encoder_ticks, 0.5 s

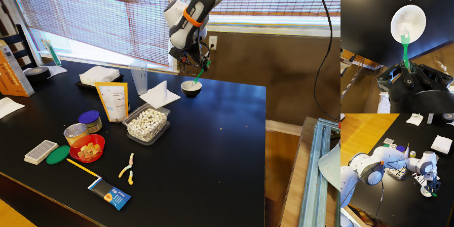R joints 5 45 -28 -91 -13 125 111, 605 -307 152, -25 -45 -85, 88 -48 0, 17. Camera 201 499 515, 50 -63 -59, -80 -60 -5
2104,2564,1732,1017,1896,3466,3310,17

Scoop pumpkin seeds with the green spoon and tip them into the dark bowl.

2171,2636,1689,1096,1831,3378,3377,0
